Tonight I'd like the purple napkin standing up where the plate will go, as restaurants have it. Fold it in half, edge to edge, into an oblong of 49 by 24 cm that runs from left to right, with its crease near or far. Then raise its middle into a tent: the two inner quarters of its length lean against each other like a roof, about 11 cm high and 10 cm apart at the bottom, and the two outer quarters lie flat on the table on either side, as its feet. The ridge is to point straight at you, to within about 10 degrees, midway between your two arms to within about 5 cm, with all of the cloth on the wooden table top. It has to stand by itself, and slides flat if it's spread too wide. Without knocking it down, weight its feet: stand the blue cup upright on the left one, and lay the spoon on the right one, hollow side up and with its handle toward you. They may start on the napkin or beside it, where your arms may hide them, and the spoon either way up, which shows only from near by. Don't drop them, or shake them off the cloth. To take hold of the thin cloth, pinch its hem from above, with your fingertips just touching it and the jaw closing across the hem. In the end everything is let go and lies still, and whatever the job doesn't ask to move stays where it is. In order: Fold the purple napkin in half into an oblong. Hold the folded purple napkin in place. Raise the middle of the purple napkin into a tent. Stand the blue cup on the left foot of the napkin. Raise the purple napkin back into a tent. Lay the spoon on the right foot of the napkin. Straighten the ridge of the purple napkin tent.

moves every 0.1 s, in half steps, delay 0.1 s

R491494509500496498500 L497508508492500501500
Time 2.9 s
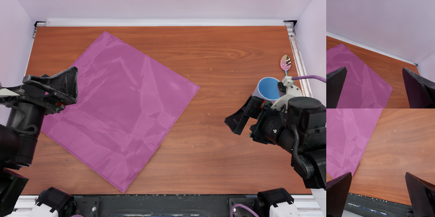C567 R548660311469567568588548493088 L438614323507498600586450493087

R482488516501492496500 L492516515484500502500
R455472536499484492492 L477538533464500501500
R430454557502474488492 L464544543448500497500
R401444575504468484487 L452554544433502487500
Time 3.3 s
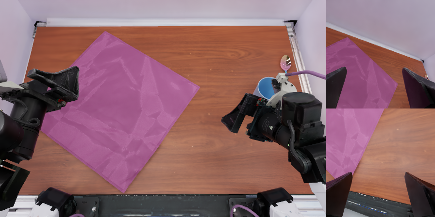C567 R542658314466570563589545498080 L433620328502513599587452504087

R385444585507464481492 L448570537421504475500
R370458581511464481487 L447576519415504458500
R362462576513464482492 L449574501417502446500
R356482561513466482489 L458558482428500438500
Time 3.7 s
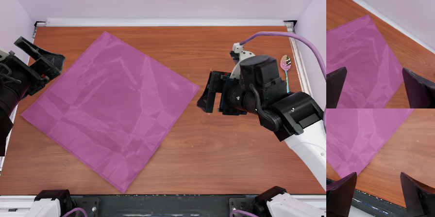C567 R521654325460575553591537516066 L420632338501552585579448531087

R353490557515466482494 L470534468440498435500
R351504540514468484490 L489512466459500446500
R350512532516468484493 L500498472472500456500
R350520518516470486490 L513490476486504470500
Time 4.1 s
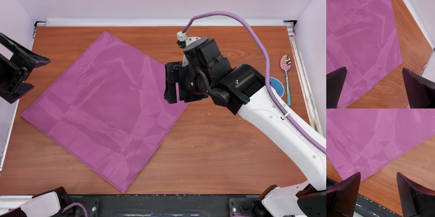C567 R497657331457578546589529535055 L413639335513572568563441551087

R347526509516470486494 L517482482495504481500
R349534497516472488491 L514476488502504488500
R350538488518472488494 L509474493505502493500
R358548474517474490492 L505476497505500495500
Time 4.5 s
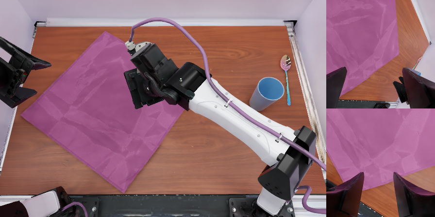C567 R473666329456580540584521551044 L414640333519574565559439552087

R361550467517474490495 L502476498506500497500
R366554459517474492494 L502478500506500497500
R367554453517474494500 L502486500
R377562443517474494500 L502492498
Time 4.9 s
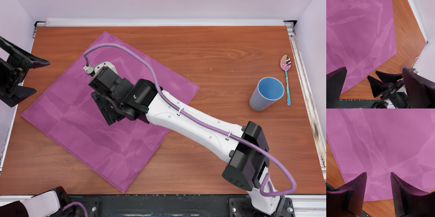C567 R452678320455582536576513564037 L414638334520572566558437551087

R380564435519476495500 L500496498
R387568428519476495500
R390570422519476497500
R405564426519478497500
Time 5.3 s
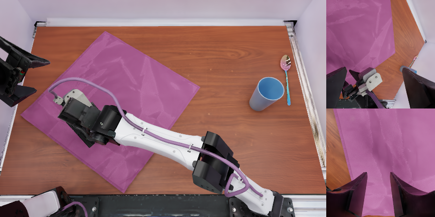C567 R435692307455583533566506575037 L414637334521572566558436551087

R418558432516480498500
R440536453514486500500
R457518472514492502500
R477498493512498504500
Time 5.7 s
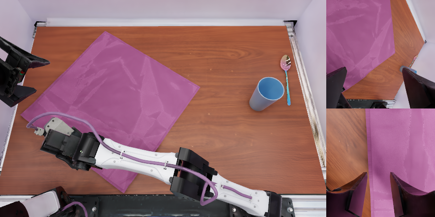C567 R425703295454583531557502582037 L415637333521572567558436551087

R487488504510500503500
R491484509507502505500
R491484509507502505500
R489484509507502505500
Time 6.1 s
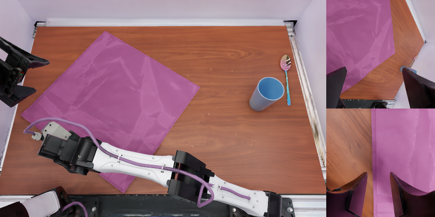C567 R424703295454583532557500582037 L415637333521571567558436551087

R491484509507502505500
R489484507505500505500
R489488505505500505500
R490490501
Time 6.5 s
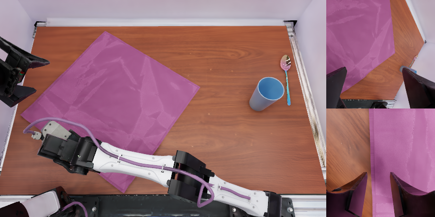C567 R424702296453582534558499582037 L415637333521571567558436551087

R494496499
hold
R499502496
hold
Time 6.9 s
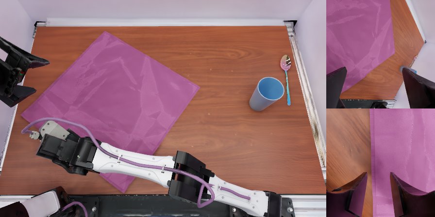C567 R423701296453581535558499582037 L415637333521571567558436551087

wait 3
R500508498
R499512496
R499514496
R499520494
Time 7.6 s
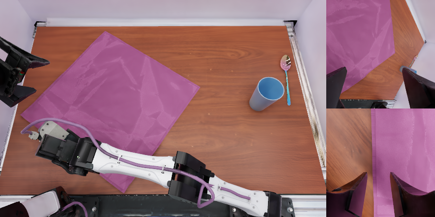C567 R422701296452580535558499582037 L415637333521571567558436551087

R501528492
R503530492
R503536492
R505540493497500494500
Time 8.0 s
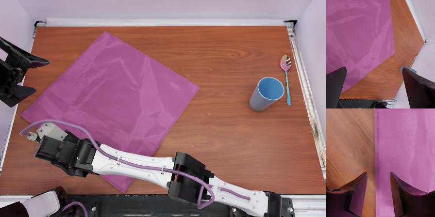C567 R421701295450579535557500582037 L415637333521571567558436551087

R507538493497500494500
R509540495497500494500
R509538495
R508538497
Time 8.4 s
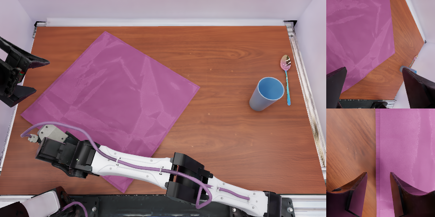C567 R421704295451580535557499582037 L415637333521571567558436551087

R509536495
R506530497
R505528497
R506528497
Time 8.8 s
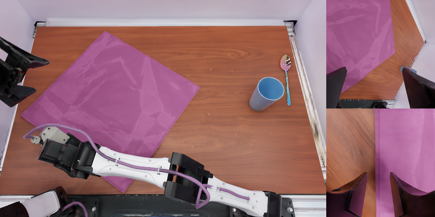C567 R421707295451580535557499582037 L415637333521571567558436551087

R506530497
R508534497
R509534495
R506532497
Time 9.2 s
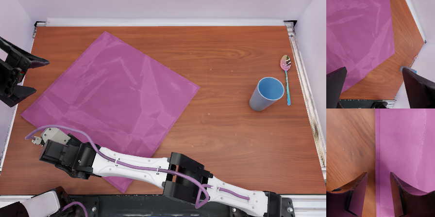C567 R421709295451580535557499582037 L415637333521571567558436551087

R508534497
R508536497
R511540495499500494500
R511542495497500494500
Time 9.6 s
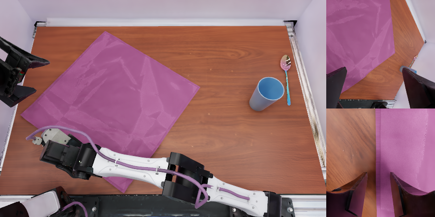C567 R421710295450579535557499582037 L415637333521571567558436551087

R511542495497500494500
R513542496497502494500
R513544496497500494500
R515544496497500494500
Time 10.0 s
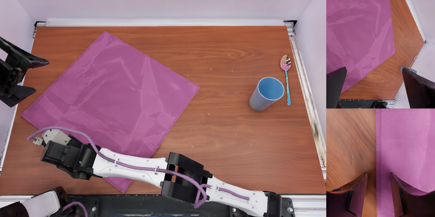C567 R420711295450579535557500582037 L415637333521571567558436551087

R500500500500500500500
R500500500
hold
R504504499
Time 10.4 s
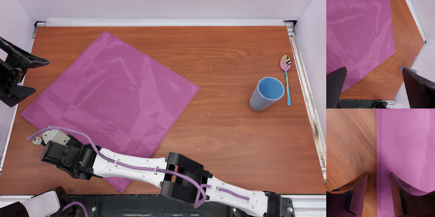C567 R418710296447577536557501582037 L415637333520572567558436551087

R511514495
R515518496497500494500
R515518496497500494500
R521518493497500492500
R525518491496500487500
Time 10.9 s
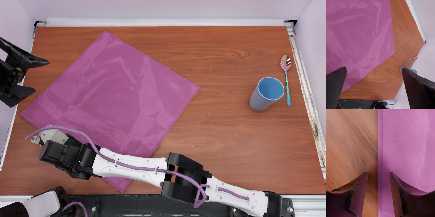C567 R418710296447577536557501582037 L415637333520572567558436551087

R527516492496500487500
R528508490496500487500
R532508488494500485500
R534508489494500485500
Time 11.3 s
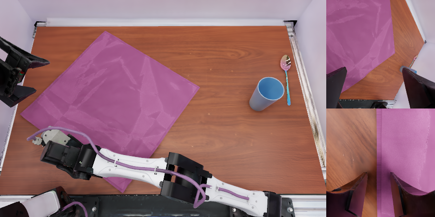C567 R419711296449578536557500582037 L415637333520572567558436551087

R500500500500500500500
R500500500
hold
hold
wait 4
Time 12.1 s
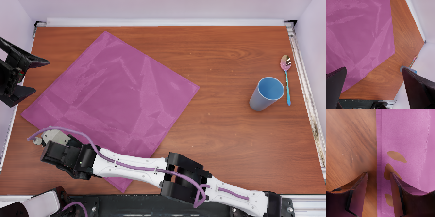C567 R419711296449578536557500582037 L415637333520572567558436551087

hold
R504500499
R504500499
R505500497
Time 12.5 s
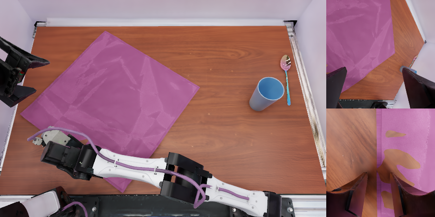C567 R419711296448578537558500582037 L415637333520572567558436551087

R505500497
R505500497
R504500499
R504500499
R505500497
R505500497
R504500499
R504500499
R504500499
R504500499
R504500499
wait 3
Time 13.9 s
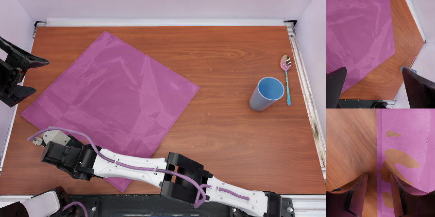C567 R419711296449578536557500582037 L415637333520571567558436551087

hold
hold
R506496499499500496500
R510492497497500494500
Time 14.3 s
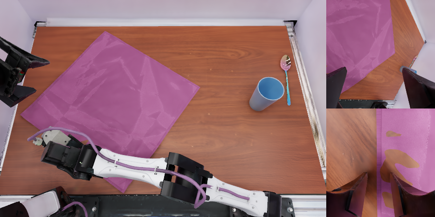C567 R420711295449578536557500582037 L415637333520571567558436551087

R517488496497500492500
R517484494497502490500
R510488497499502494500
R502490500
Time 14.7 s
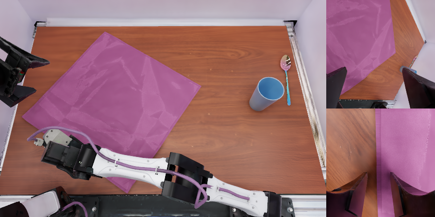C567 R424711294455583533556498582037 L415637333520571567558436551087

R490492503
R483492504501502508500
R481490505501502508500
R481490505501502508500
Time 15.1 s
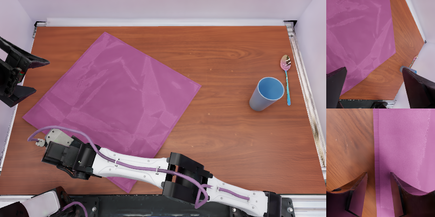C567 R425711294456584533556497583037 L415637333520571567558436551087

R481490505503502508464
R481490505503502508464
R481492505503502508476
R483494506503502508493
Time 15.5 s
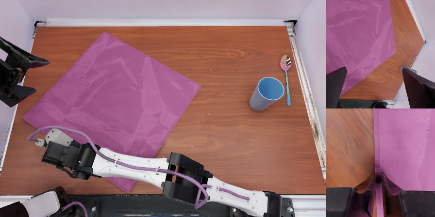C567 R424711294456584533556497583009 L415637333520571567558436551087

R483494506503502508493
R485494506503502508493
R485494506501502506493
R489496505
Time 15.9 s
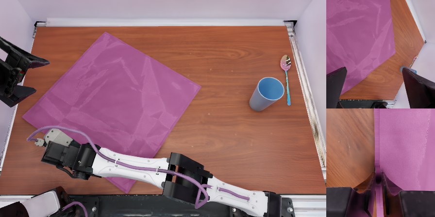C567 R423710294454583533557498582009 L415637333520571567558436551087

R493498505
R500508502
R504514503
R504512503
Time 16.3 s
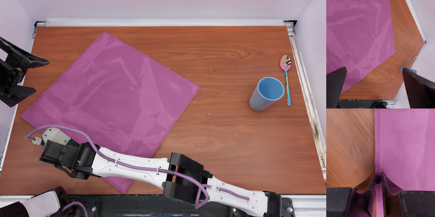C567 R422709294453581534557499582009 L415637333520571567558436551087

R504510501
R504502503
hold
R502498502
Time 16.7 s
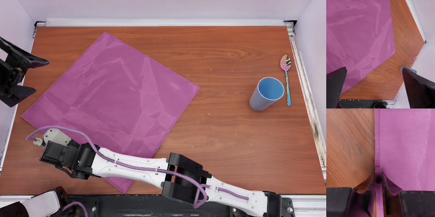C567 R422710294453582533557499582009 L415637333520571567558436551087

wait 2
R504500501
R504502501
R504502501
R504502501
R504502501
R504502501
R504502501
R504502501
R504502499
hold
R513498496
R521494495500496500493
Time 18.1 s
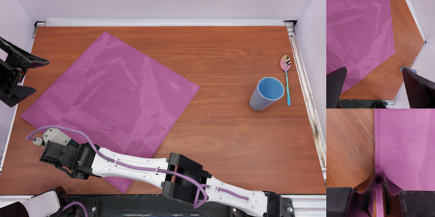C567 R422711294453582534557499582009 L415637333520571567558436551087

R546484488500490500493
R567470483502486500493
R588462474500478502493
R593454470499472508493
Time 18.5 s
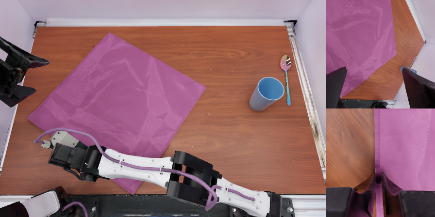C567 R433711292456584533554496584009 L415637333520571567558436551087

R595450469498468512493
R593446472498468514493
R586442475500466518493
R580438477499466522493
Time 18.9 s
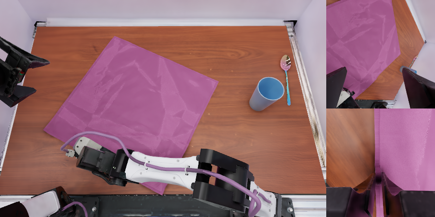C567 R454710287457587525544496590009 L415637333520571567558436551087

R582436479499464522493
R582438479499464522493
R583444481499464520493
R590450480500464518493
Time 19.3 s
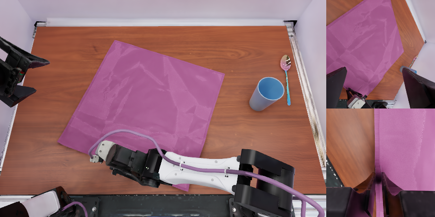C567 R472704284452586518532498595009 L415637333520571567558436551087

R594456481500464516493
R597460481500462516493
R597462481500462514493
R602466478498460512493
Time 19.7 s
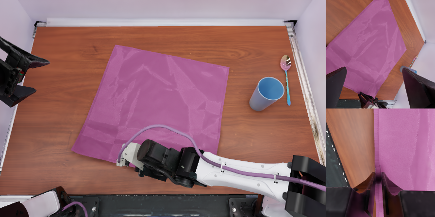C567 R489699284446583513520498598009 L415637333520572567558436551087

R595460469497462508493
R589454456495464505493
R563434436494470503493
R545420421492474501493
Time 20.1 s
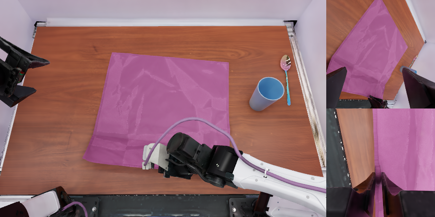C567 R502691282442581508509497600009 L415637333520572567558436551087

R528404415492482499493
R512384413492486499493
R505370432494492499493
R509370453492498497493
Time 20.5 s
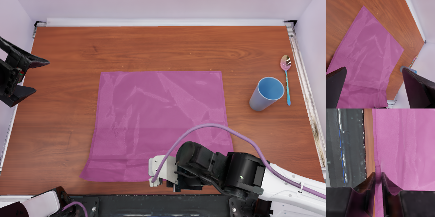C567 R504674271440580502500497600009 L415637333520572567558436551087

R515386496495502495493
R517402526495502493493
R517436569497500492493
R514454601499496490493
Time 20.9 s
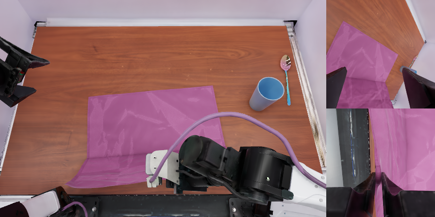C567 R504655276440580506505496600009 L415637333520572567558436551087

R512476617503490492493
R506486620505484497493
R500500621506480501493
R495508622508480503493
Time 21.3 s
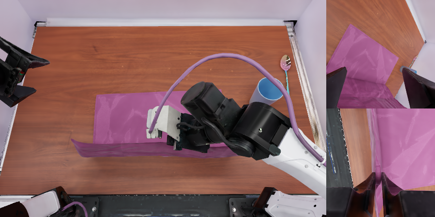C567 R506652299444582511509493599009 L415637333520572567558436551087

R491520626509480505493
R487530625511480506493
R481542627513480508493
R474548630516482512493
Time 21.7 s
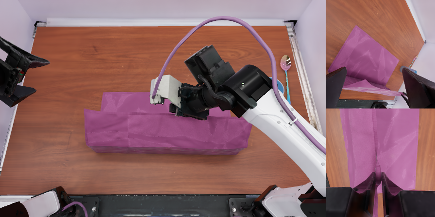C567 R508660320448585512507490599009 L415637333520572567558436551087

R472560627516482514493
R473568625518484515493
R470576615516486516493
R469584609516486516493
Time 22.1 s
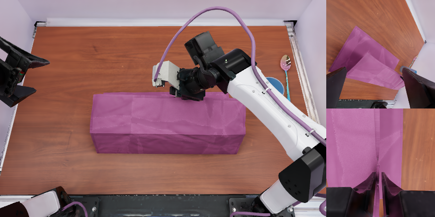C567 R509673338449585514505487599009 L415637333520572567558436551087

R469588591512486516493
R472592575510488516493
R474592555506488515493
R476588543506490515493
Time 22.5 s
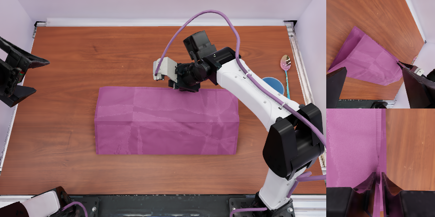C567 R508689350448584515503484599009 L415637333520572567558436551087

R475580533506490515493
R476576527506492515493
R477566519504492515493
R478556515504492515493
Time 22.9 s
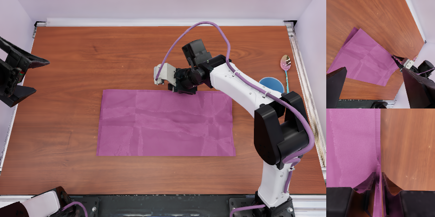C567 R508702354447584516503483599009 L415637333520572567558436551087

R480540511504492515493
R481526507502492514493
R481512503502492512493
R482504502502492512493
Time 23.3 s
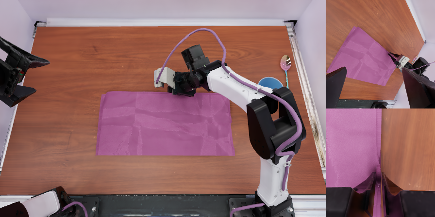C567 R507708356446583516502482598009 L415637333520572567558436551087

R482502498499494508514
R482500496497494504510
R480500495493496491526
R480496497491498481516
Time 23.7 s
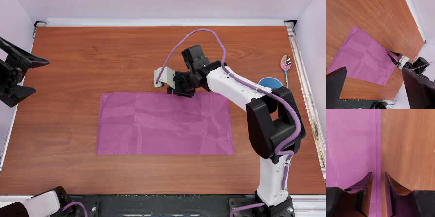C567 R507708357447583517502482598022 L415637333520572567558436551087

R478490495488500468514
R480492483483500459500
R489498474476504452500
R500504470473506448500
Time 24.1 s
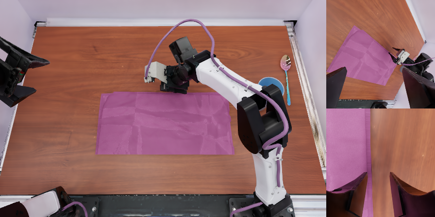C567 R502704361460590517499482598036 L415637333520572567558436551087

R511508465473508448500
R516510460473508448500
R518508456475508458500
R518506456478506467500
